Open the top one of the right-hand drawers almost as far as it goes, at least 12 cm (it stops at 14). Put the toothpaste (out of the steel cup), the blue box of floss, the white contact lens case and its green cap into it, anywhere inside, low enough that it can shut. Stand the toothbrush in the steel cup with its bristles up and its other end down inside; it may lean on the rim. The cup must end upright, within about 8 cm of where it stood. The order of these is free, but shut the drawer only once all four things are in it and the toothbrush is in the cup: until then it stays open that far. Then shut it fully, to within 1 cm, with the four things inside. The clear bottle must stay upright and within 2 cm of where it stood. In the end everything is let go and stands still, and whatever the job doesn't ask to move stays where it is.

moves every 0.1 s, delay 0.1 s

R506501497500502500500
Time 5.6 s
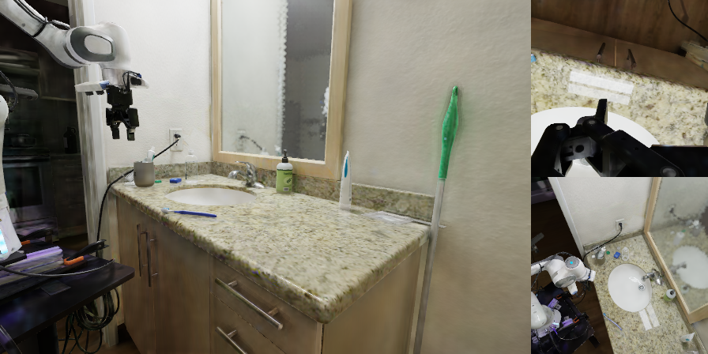C509 R382512473499600504416497554088e321415371

R513502494500504500500
R530506487501509499491
R542509483501512499491
R555512477501516498493
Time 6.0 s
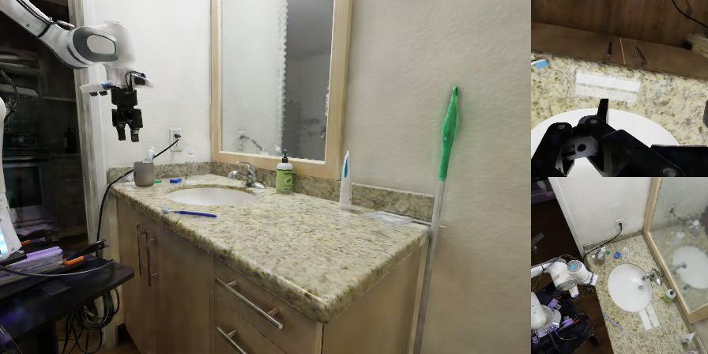C509 R396514467501600506426497567079e322414375

R560513475501518498500
R562513474501518498491
R561513474502518499491
R559512474503518498493
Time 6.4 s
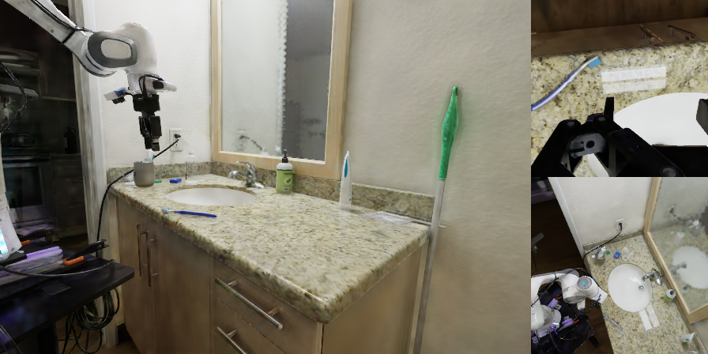C509 R418519457504600507444496583070e327412382

R556513471503518498500
R550514469504519498490
R548515468506519498490
R543515465508519497492
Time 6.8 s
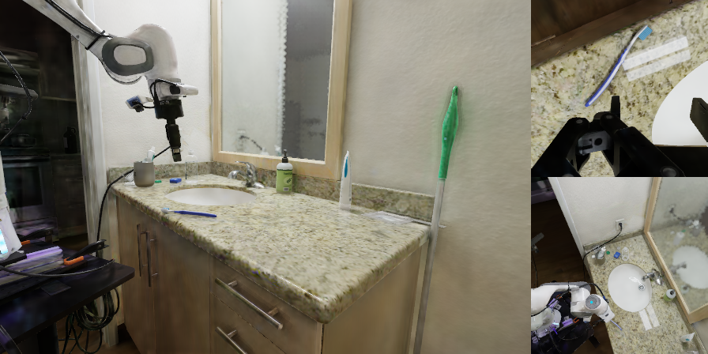C509 R440524443510599512470492595060e335410389

R540516462508519496500
R535516460509519496490
R532518459510519496490
R527519455513519496493
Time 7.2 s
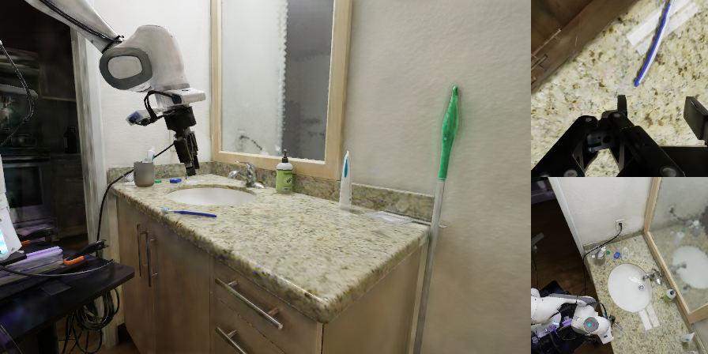C509 R456530426520596520499480598050e343410392

R524519454514519496500
R519518455515517496489
R512511474509510497489
R510510474509510497492
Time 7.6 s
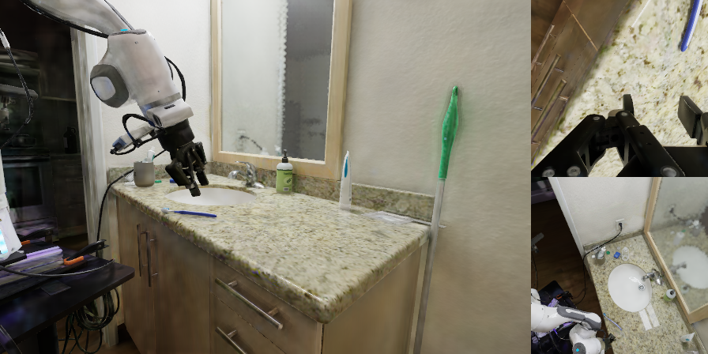C509 R463537407532589532522460589039e350411394

R507507483507508498500
R508514461512511497500
R508516454518515497500
R508521439521517495491
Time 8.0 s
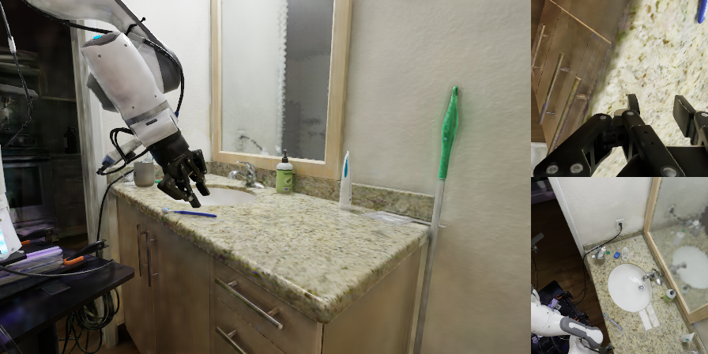C509 R465542394540583540535446577039e358414398

R507521440522516495491
R511528453520512496493
R515535461518509496500
R524545474514505496500
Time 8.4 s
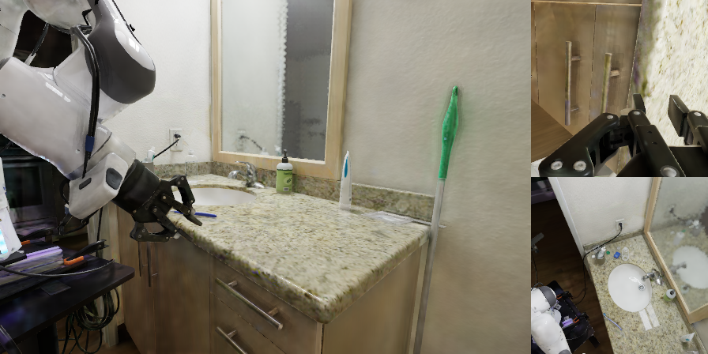C509 R469555370555564554544423547030e382427401

R529549482511503494500
R532549491508501494500
R529547495506500494500
R522531498504500496500
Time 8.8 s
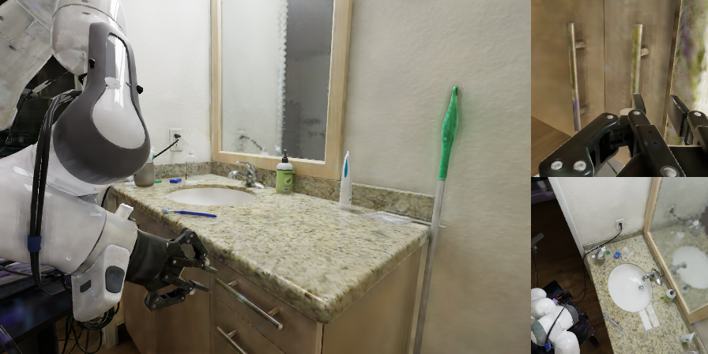C509 R479573366560554559539416538030e400444397

R514519499502500498500
R506505499
R503500500
hold
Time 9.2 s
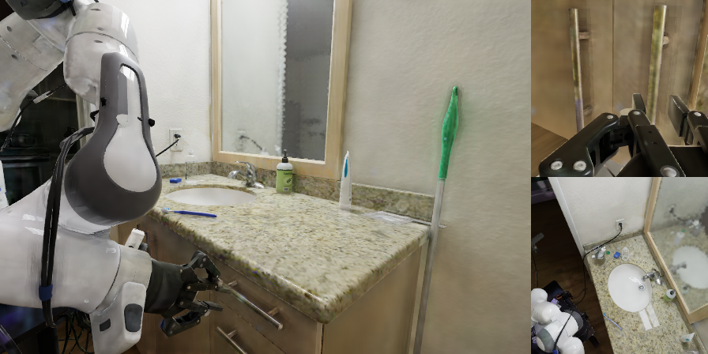C509 R483578366561552560537415536030e405451395

hold
R502502502
R505503504
R511508511
R516511515
R516512516
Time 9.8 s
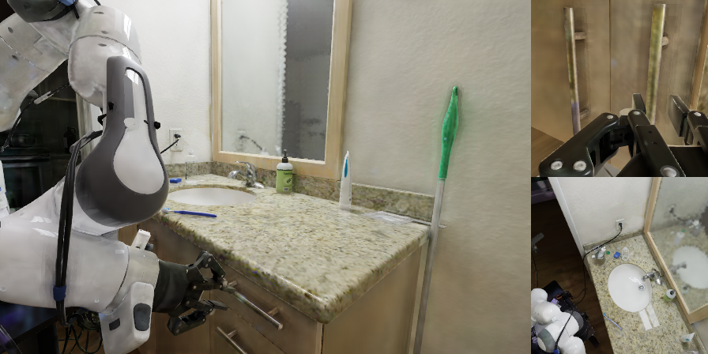C509 R486580370561552560537414536030e406453396

R515511514
R510506508500500499470
R506505505500500500470
R502502501500500500473
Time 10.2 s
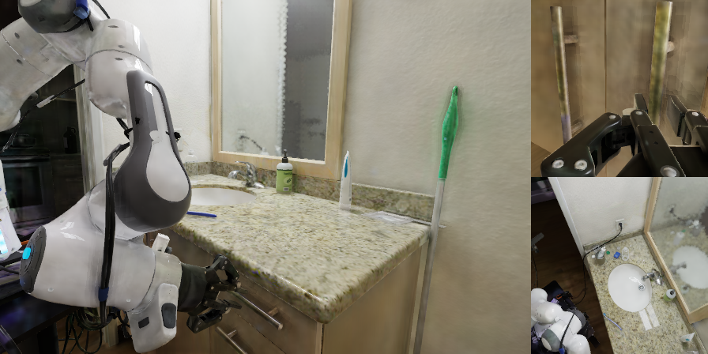C509 R491583374561552560537414536014e407455398

R501501500500500500483
R501501500500500500488
R501501500500500500488
R501501500500500500488
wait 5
R498501497498500501490
R494501493497500503490
R484502483492500508490
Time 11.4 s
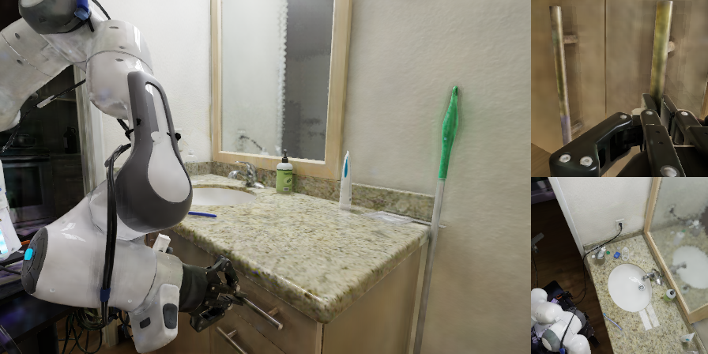C509 R490583374560552560538415537012e407455398

R474502474489501511490
R466502466486501514490
R500500500500500500490
R500500500500500500490
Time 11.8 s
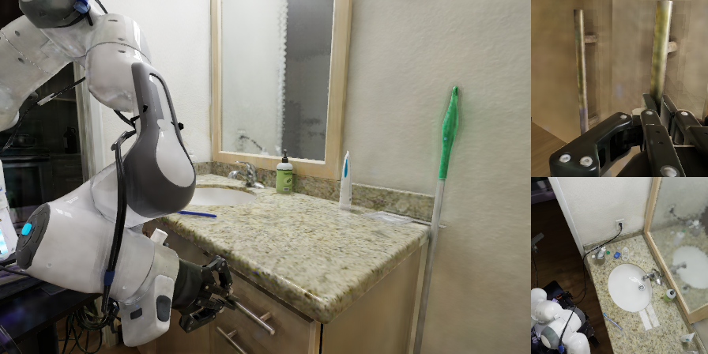C509 R486583370555562556545422543012e406453399

R508500507
R506500505
R504500503
hold
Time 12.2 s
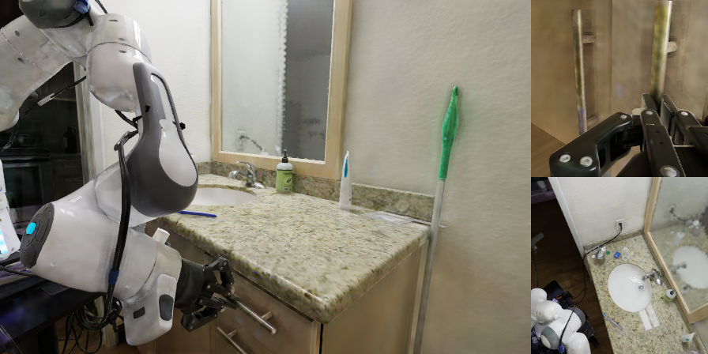C509 R488583372556560557543420542012e406453399

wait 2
R498500498499500501490
R496500496
R491500490496500504490
R485501485493500506490
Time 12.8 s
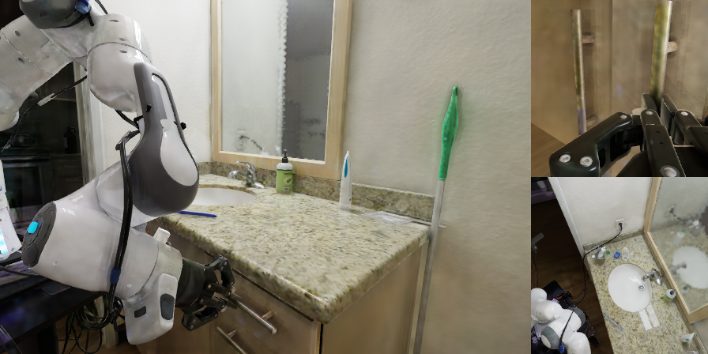C509 R486583370554563556545422544012e405452401

R480501480491501508490
R479501479491501508490
R478501478491500508490
R478502478491500508490
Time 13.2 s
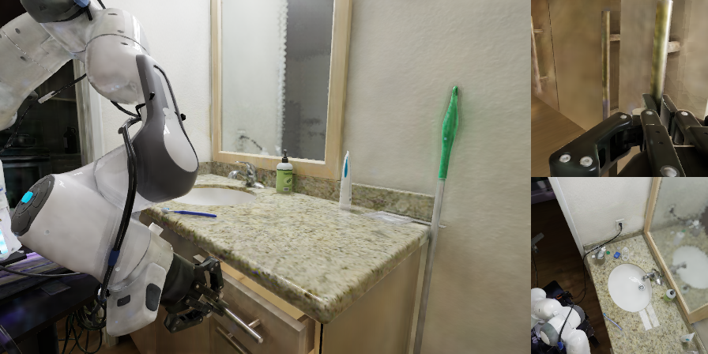C509 R480583364548573549552432551012e404449403

R478502478491501508490
R479502478491501508490
R479502478491500508490
R479502478491500508490
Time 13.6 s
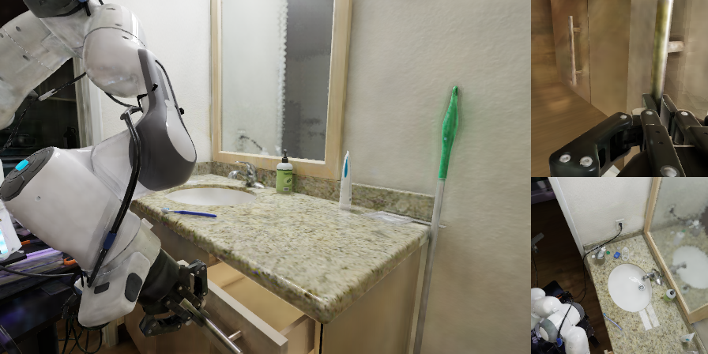C509 R473583357540582540559443558012e402447405

R481503480492501507490
R484503483493501506490
R489503488495500504490
R491503490496500503490
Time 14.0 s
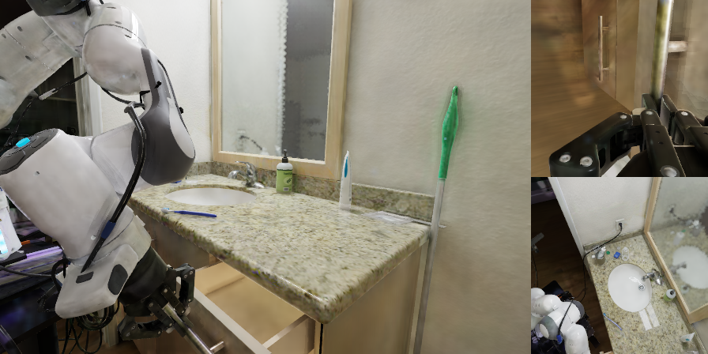C509 R468583352534588534563452561012e402446407

R494502492498500502514
R495502493498500502513
R496502495499500501513
R497501499
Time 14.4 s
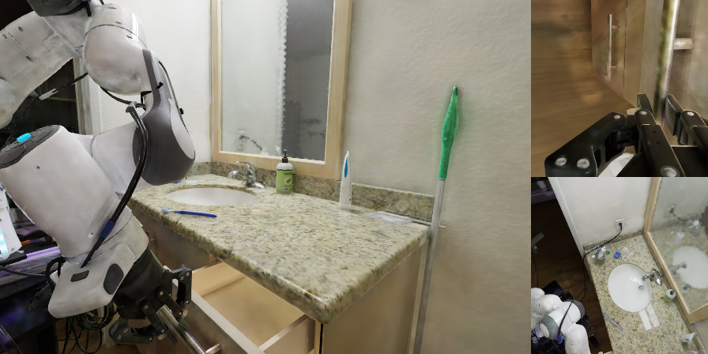C509 R467584350533589532563454563025e402447408

R498500501
hold
hold
hold
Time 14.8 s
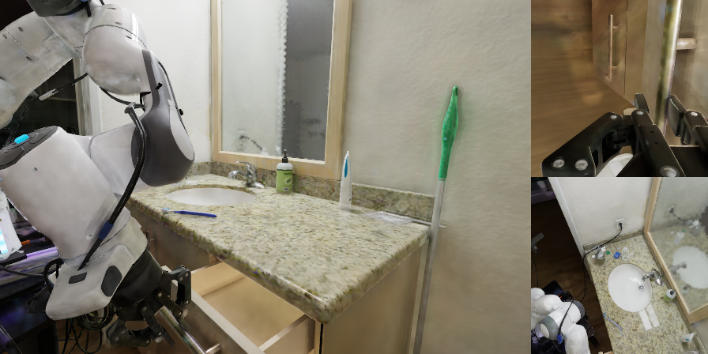C509 R466584350533589532563454562025e401445407

R495491497
R492481494
R492460492497500503500
R494446495495500505500
R499441512493501509500
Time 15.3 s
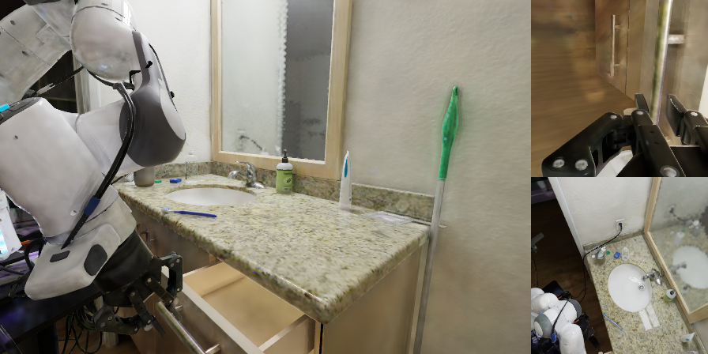C509 R464567348529591528565459564025e393436410

R499445525493501512500
R495459539494501512507
R492467547497502511507
R482481556501503510506
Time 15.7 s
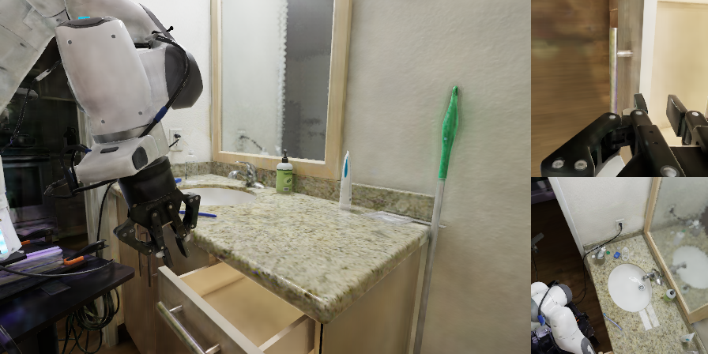C509 R463552362516596523571473565032e379426417

R481484561503503510500
R478487566504503509500
R479487564503503509500
R478487564503504509508
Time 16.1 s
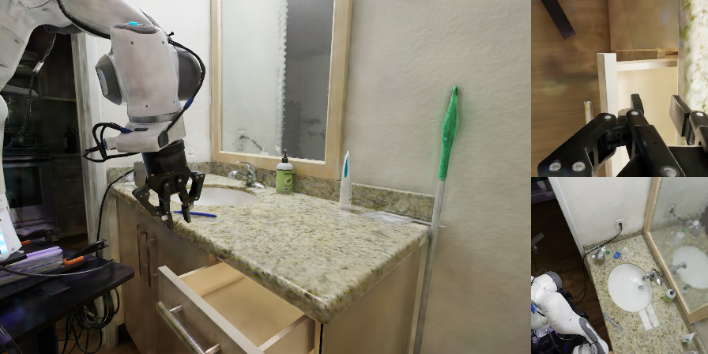C509 R455547389504596528576479561033e365419421

R478487563503504510508
R477487564503503510505
R477487563503503509500
R476487562503503509500
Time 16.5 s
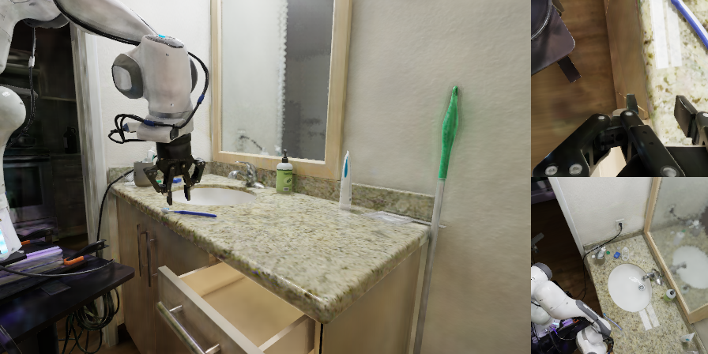C509 R444541420490594533582489556040e353416425

R475487562503503509500
R475487561503503509508
R475487562503503509508
R473487561502503509506
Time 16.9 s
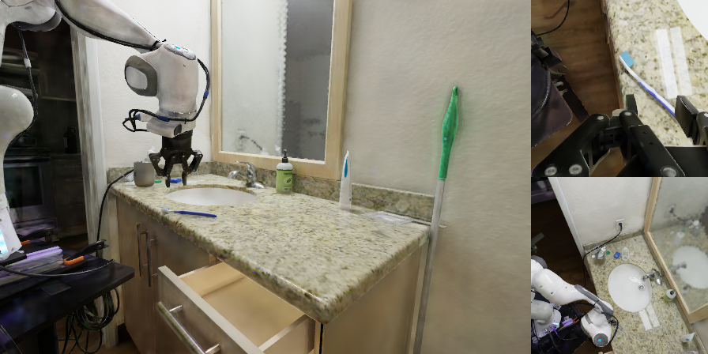C509 R435537443480590538584497553048e345416430

R473487561502503510500
R472486561502503509500
R472487561503503509500
R471487560503503509508
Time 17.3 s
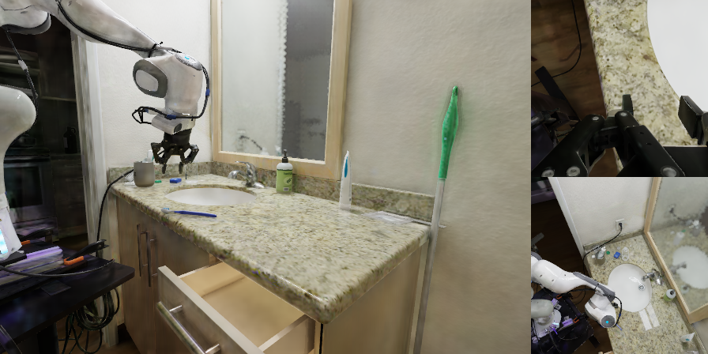C509 R422532469469585542586507550048e339417433

R470488560502503510508
R470487561502503510506
R469487561502503510500
R468487560502503510500
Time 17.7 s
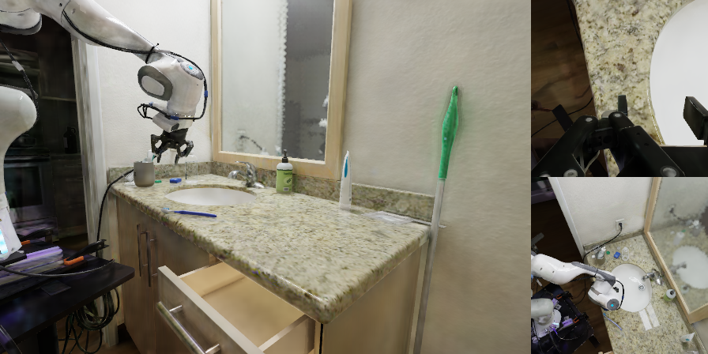C509 R409527494458578546586518547056e336418434

R467488559502502510500
R466488559502502510507
R466488559502502510507
R465488558502502510506
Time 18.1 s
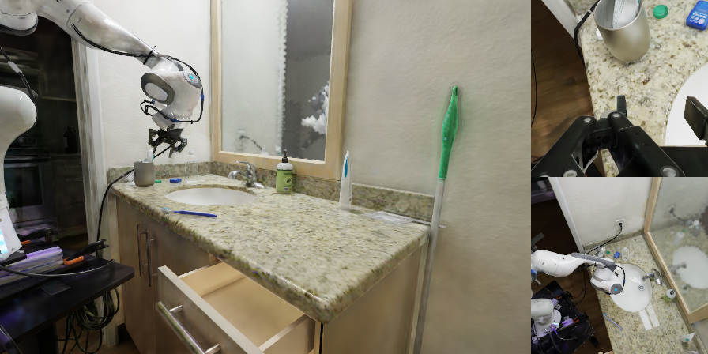C509 R394522519448570550584529546064e335419436

R466489557502502510500
R472492547501502508500
R477493539500502507500
R486494525500501505500
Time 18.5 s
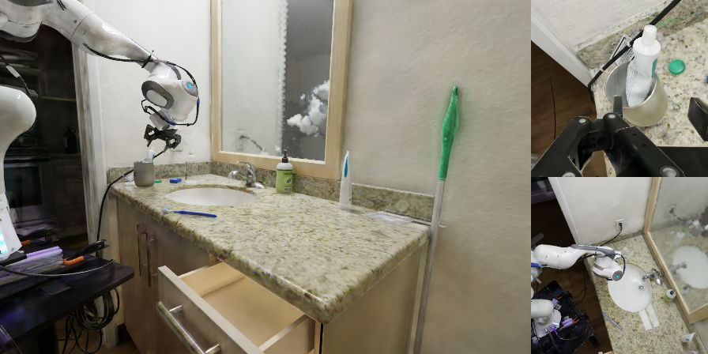C509 R381519539441562552581539544064e334421441

R492496516
R498499506
R499499503
hold
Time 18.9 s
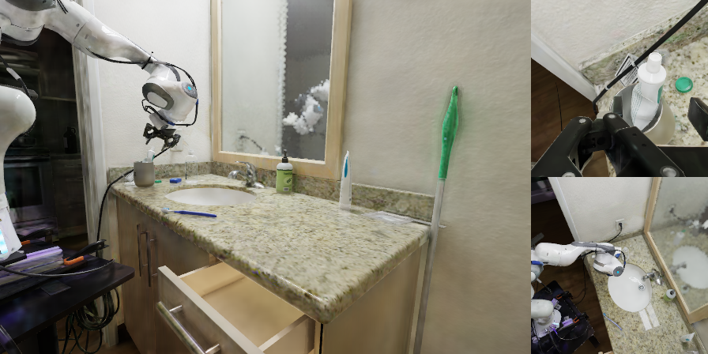C509 R379518543440561552580540545064e334423443

hold
R497505506
R492510510
R484520519
R479525525
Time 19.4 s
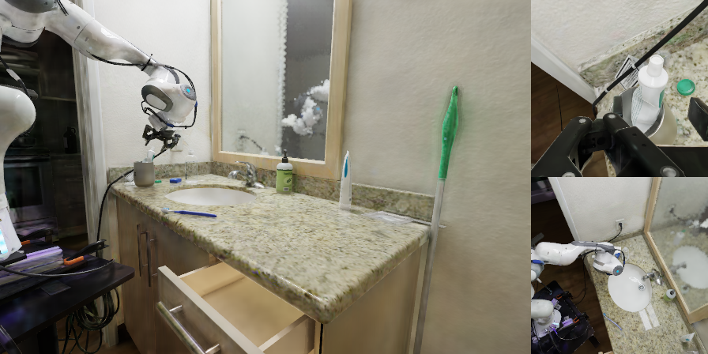C509 R375521546440561552580541545064e333424446

R481523523
R486518517
R493508510501501501460
R496505506501501501460
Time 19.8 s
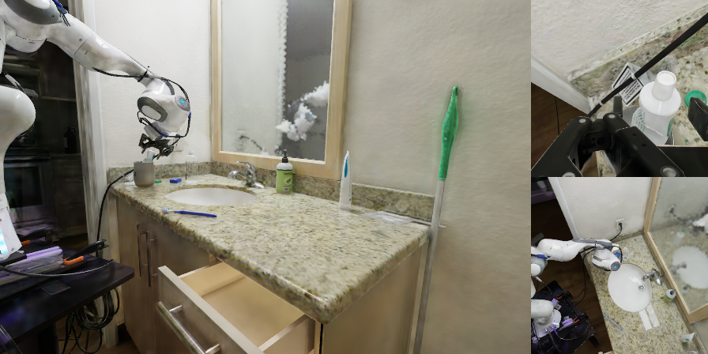C509 R368529554440561552580541544061e330428450

R498503503501500500460
R499502502500500499460
R500501501500500500460
R500501501500500500468
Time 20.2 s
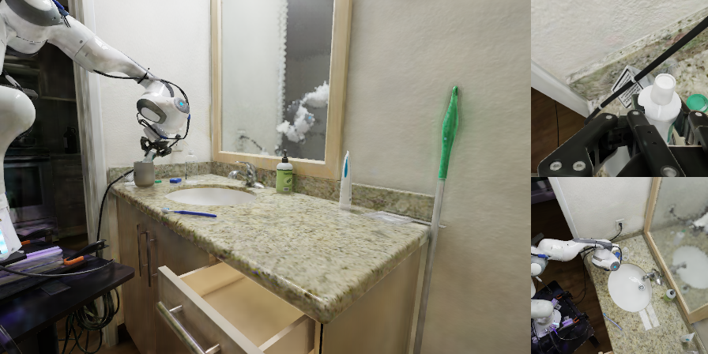C509 R368530554440560553580541544027e330429451

R500501501500500500473
R500501501500500500473
R501495501500500500473
R502489501
R505472501
R506458500
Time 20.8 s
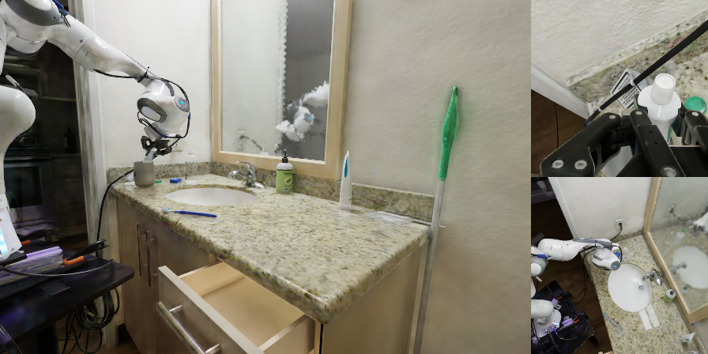C509 R369526555440560553580540544027e331427449

R508448498
R509448496499499499490
R515460485500497496490
R520469475501495495490
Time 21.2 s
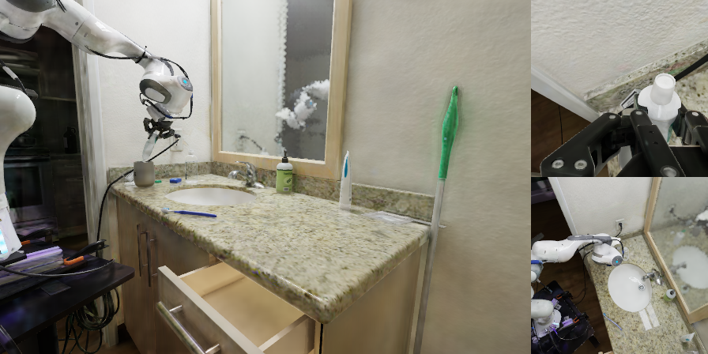C509 R373505554441562552580538546027e335421440

R528488457502492493490
R533499447502489490490
R535506440502487489490
R534506441502487489490
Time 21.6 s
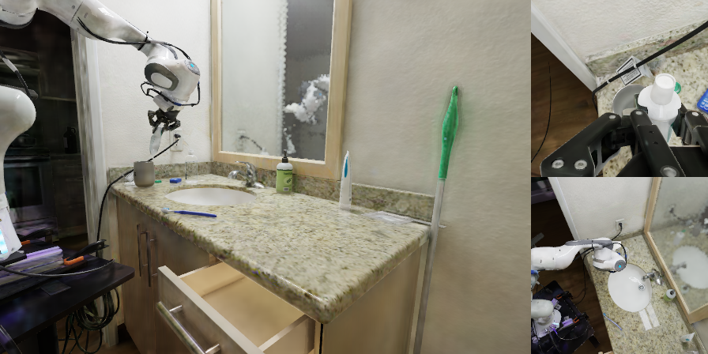C509 R387503534443568546577525559027e340416430

R535506440502487490490
R534507440502486490490
R534507440502486491490
R533506440502486491490
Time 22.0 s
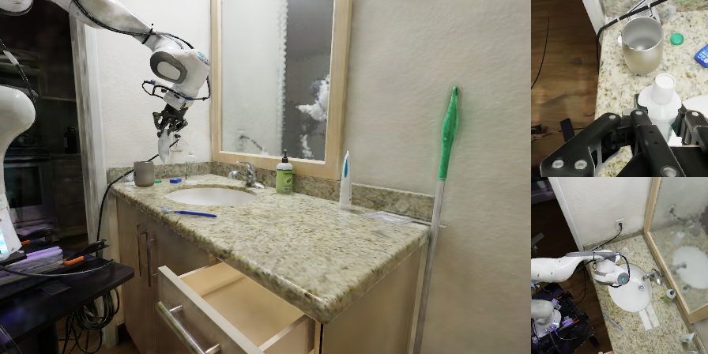C509 R404507506446576536565510576027e347413419

R533507439502485491490
R532507439502485492490
R532507440501485493490
R531507440501485492490
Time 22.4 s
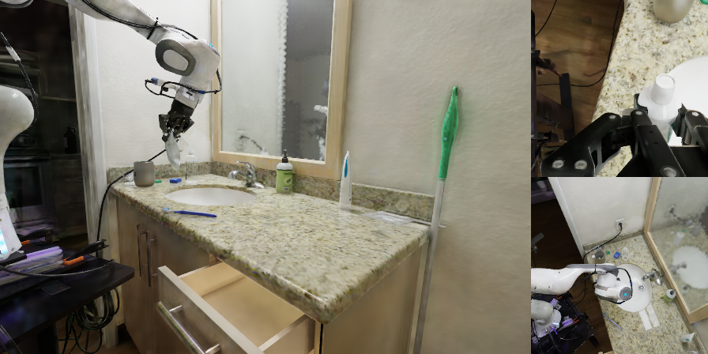C509 R418510481449582526547501588027e350413414

R531507439501485492490e505501499
R530507439501485493490
R530507438501484494490
R530507439500483494490
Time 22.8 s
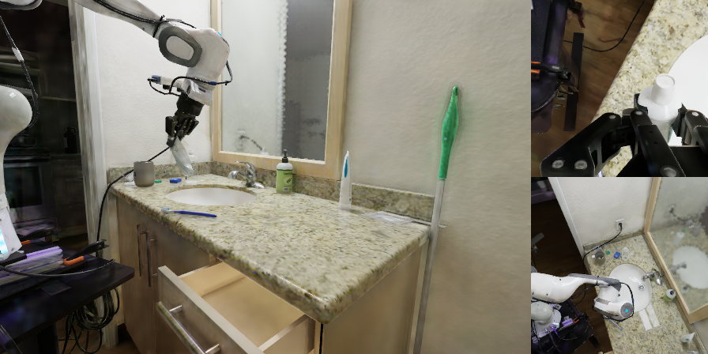C509 R431513455453587517525495597027e353414416

R528507439500484495490
R529507437500484495490e514505504
R528507437500483496490e516505503
R528507438500483496490
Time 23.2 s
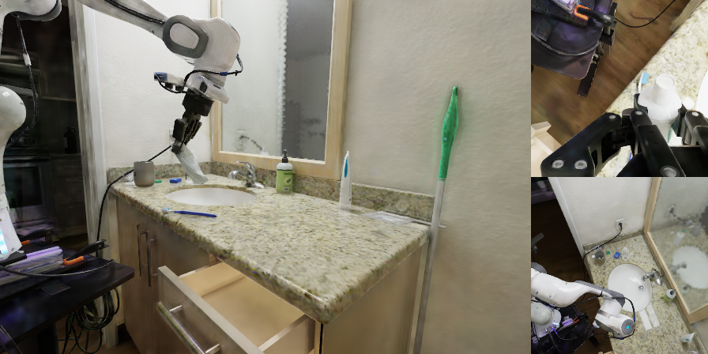C509 R442516429457590506501493600027e358416420

R527507438499484496490
R527507438499484496490
R526507437499483497490
R527507435499483498490
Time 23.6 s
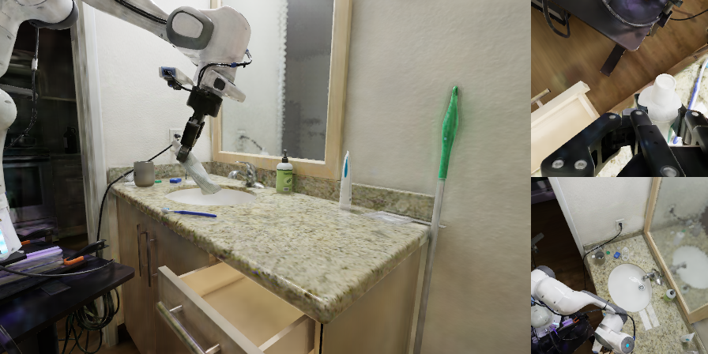C509 R452519406461592497479494598027e365419422

R526507436499483498490
R525507437499483498490e524510494
R524506436498483499490
R524506435498483499490
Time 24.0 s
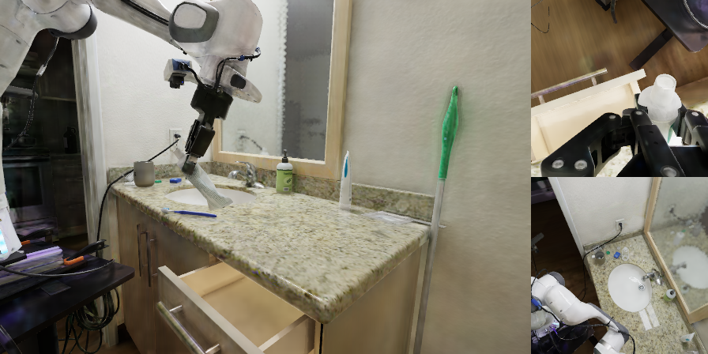C509 R462522379466593486455497589027e375424421

R525508438498484500490
R524511441498485500490
R522517451497487500490
R521523460497489500490
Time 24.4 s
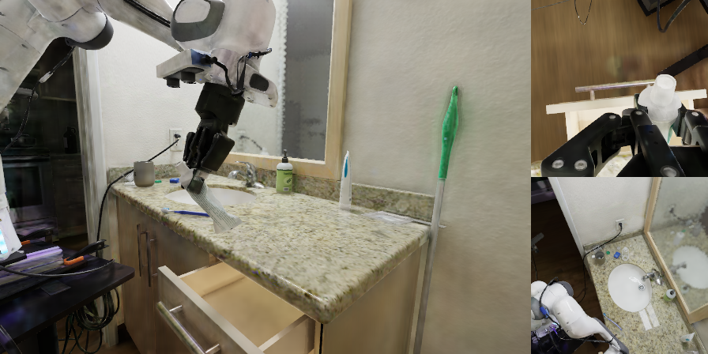C509 R471527354470592476437499577027e386432419

R520534476496492501490
R520541483496494501490
R519549494496497500490e524527498
R518552501497499499490e522527498
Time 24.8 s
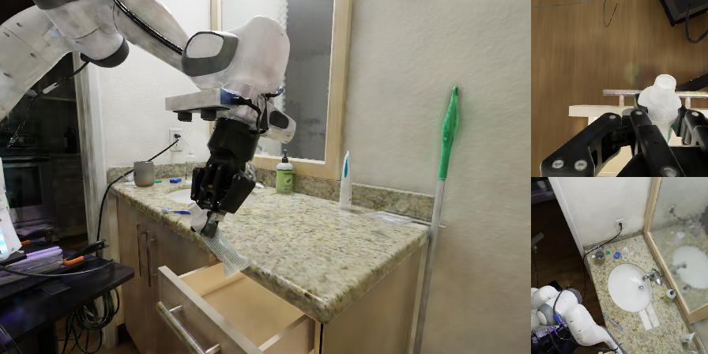C509 R479547347471590468430503571027e397443418

R517551505498499498490
R518550505499499496490
R518544509503499491490
R518537510508499486490
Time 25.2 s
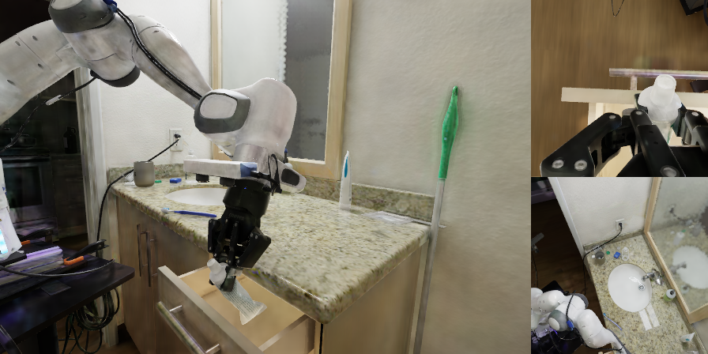C509 R485567350477592468429507570027e402451417

R516528511512498482490
R514526513515498480490
R512524513516498480490e497484468
R511524510516498480490
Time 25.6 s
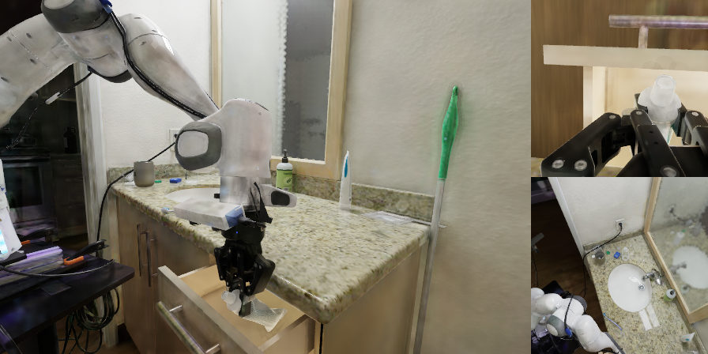C509 R492578355503599486430512571027e403449409

R509521506515498482490
R508519506515498483490
R507515507513498486490
R506512505511499488490
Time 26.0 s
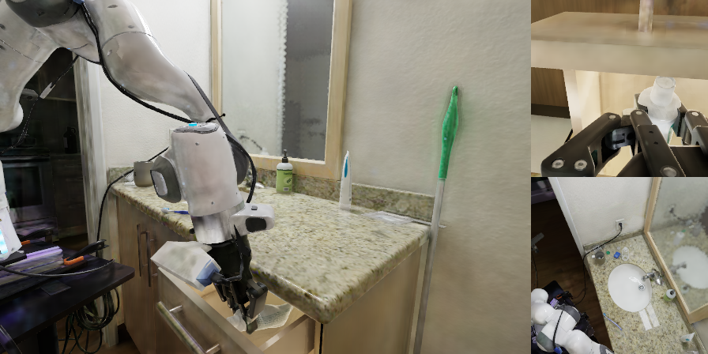C509 R494588358528596509432513572027e403448392

R504507503506499492519
R504504503503499495519
R503501502501500498519
R502499501500500499512
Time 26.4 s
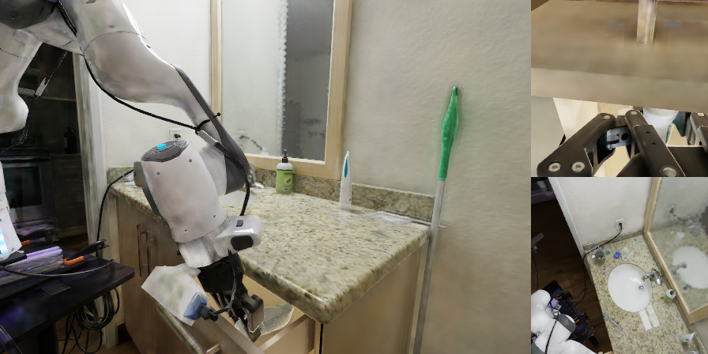C509 R495590359533593514432513573043e402449385

R501498498
hold
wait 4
R498493500
R496488500500500501500
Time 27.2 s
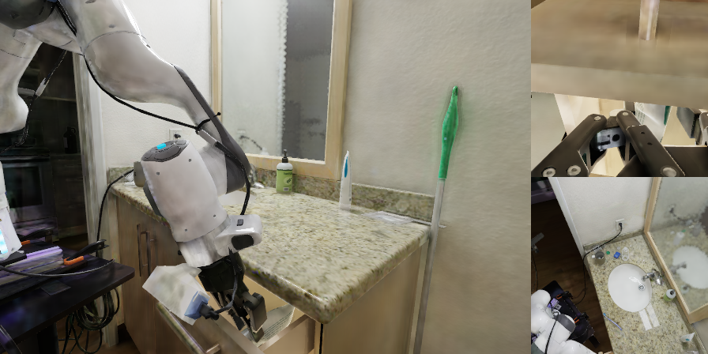C509 R496589358533593514432514572046e401447386

R491472498499500504500
R487461497498500506500
R484448498497500508500
R481444498497500508500
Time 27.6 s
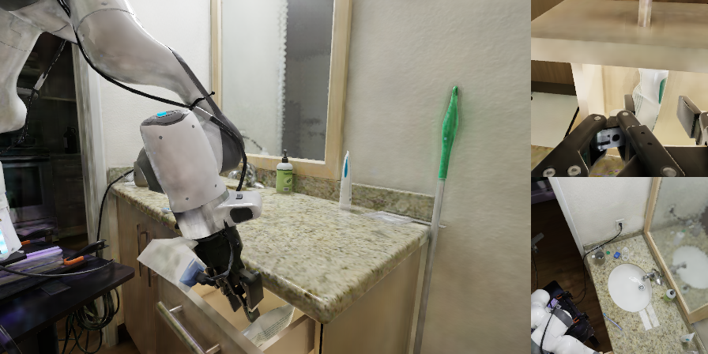C509 R492573357528595512431511572046e395438390

R478447502497500508505
R477452508497499508505
R474465522497497507500
R474472531497496505500
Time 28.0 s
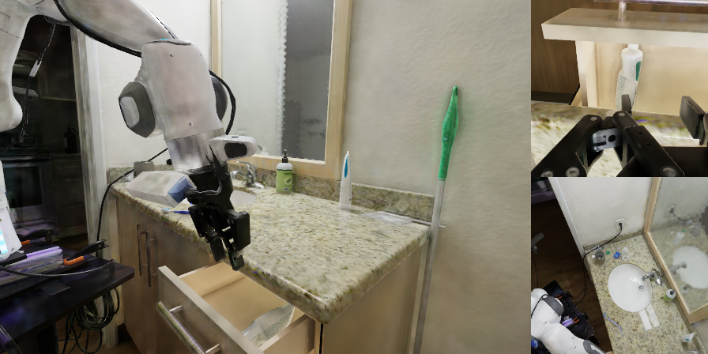C509 R484553361518598509429507570051e382425396

R470484545498494503500
R468489552498493502500
R468494558498493501500
R468494558498493501500
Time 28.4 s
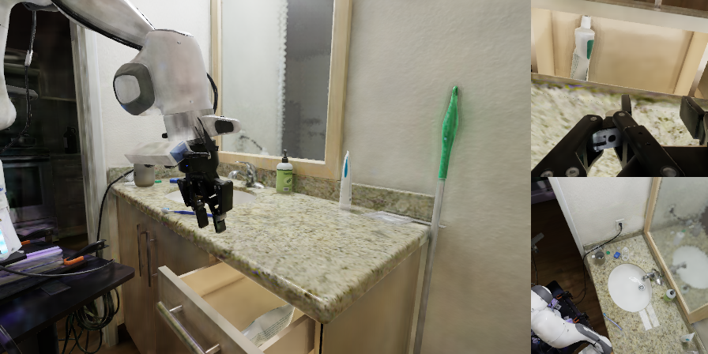C509 R472548383514599509421506562051e369417400

R468494558499492501500
R469493557499492501500
R469494557499493501500
R468494558499493501500
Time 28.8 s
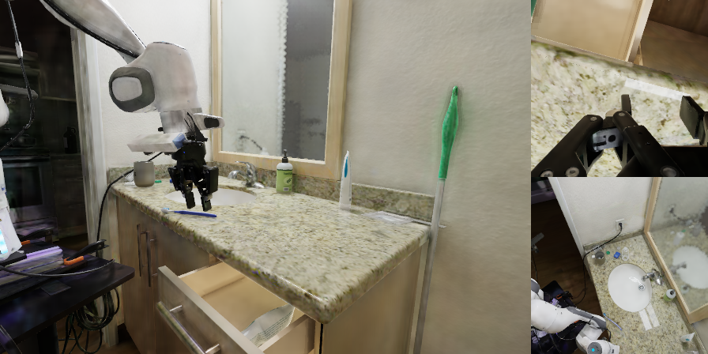C509 R459545408512599509414505551051e356413401

R468494558499493500500
R469494557499493500500
R469495557499492501500
R469494557499492501500
